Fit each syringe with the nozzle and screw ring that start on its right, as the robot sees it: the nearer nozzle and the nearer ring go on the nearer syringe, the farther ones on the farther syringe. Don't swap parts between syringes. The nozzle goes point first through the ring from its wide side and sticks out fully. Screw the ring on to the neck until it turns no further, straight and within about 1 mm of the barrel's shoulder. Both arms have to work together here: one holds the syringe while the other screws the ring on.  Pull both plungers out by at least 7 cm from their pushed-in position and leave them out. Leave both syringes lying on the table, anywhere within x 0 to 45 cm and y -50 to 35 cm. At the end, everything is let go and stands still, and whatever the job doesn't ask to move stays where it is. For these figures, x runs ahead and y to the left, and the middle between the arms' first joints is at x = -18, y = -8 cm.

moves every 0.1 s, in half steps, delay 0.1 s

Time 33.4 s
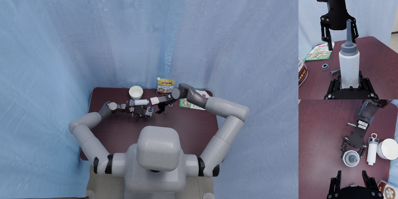C561 R517778385446584501476483595054e611695336 L509792382598515489487508401043e408736334

R525536521477508557500e539602482 L511460521496498494490
R525532523477510557500e523604487 L518446529496500494490
R525534525477512557500 L522430535496502492490
R525534523479510555500 L524422541494500492490
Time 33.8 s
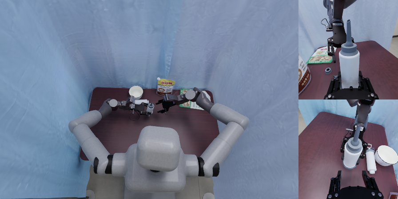C561 R520782389416554493485489598054e618714333 L511784386599511489488505401043e409734335

R511532523482516543500 L520428539496500492490
R493528522484524531500 L518434533496500494490e511498509
R479512515489524513500 L513456523e506502506
R475504511492522496500 L509470516498500496490
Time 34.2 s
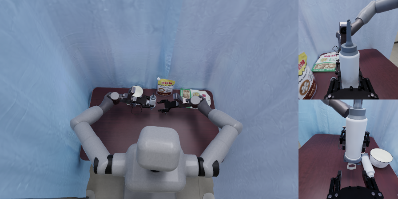C561 R521787394404529501500498600054e617727332 L514771394599507489489501401043e411732337

R484494501498510496500 L506488504
R496494496e508502492 L504496502
hold
hold
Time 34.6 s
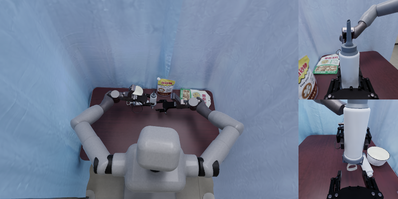C561 R519787395405531507507500600054e618727331 L515769395599506488488500401043e411732338

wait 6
R496500500
R492502500
R480506503
R470510504
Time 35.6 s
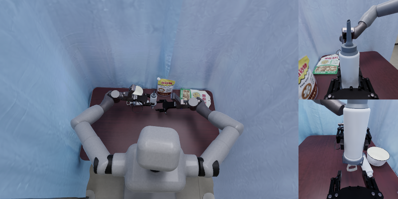C561 R518787395405530507507500600054e618727331 L515768395599505488488500401043e411732338

R466512506
R464512506
R472508506
R482506503498500502500
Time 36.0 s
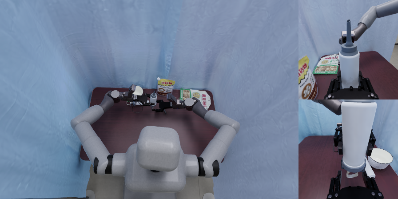C561 R511789396405530507507500600054e615729334 L515768395599505488488500401043e411732338

R494504504498502500460
R496502502500500500460
R498500500500500500460
R498500500500500500468
